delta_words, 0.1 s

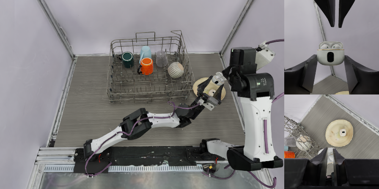R 363 550 432, 49 51 71, 67 30 -68, 12. L 323 625 430, 57 -65 51, 78 24 -57, 54. Camera 941, -2 86 51, 100 3 0

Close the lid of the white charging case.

R left 5 down 19 away 19 tipnear 11 ccw 12 tipleft 4 close 11 L left 2 up 3 away 2 tipaway 0 close 11
